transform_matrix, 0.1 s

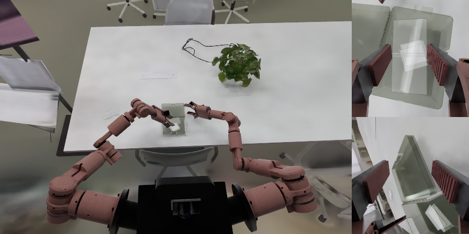R 615 -84 65, 53 64 -55, -43 -36 -83, 57. L 517 21 79, 12 -55 -83, -98 -20 -1, 48. Camera -112 32 1236, 49 -3 -87, -5 -100 1
right matrix: 0.732 -0.426 0.532 0.615 -0.676 -0.358 0.644 -0.084 -0.083 -0.831 -0.550 0.065; gripper: 0.057
left matrix: 0.165 -0.979 0.119 0.517 -0.813 -0.203 -0.546 0.021 0.559 -0.006 -0.829 0.079; gripper: 0.048

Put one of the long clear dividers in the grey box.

left matrix: 0.169 -0.978 0.120 0.516 -0.811 -0.207 -0.547 0.018 0.560 -0.005 -0.828 0.078; gripper: 0.043
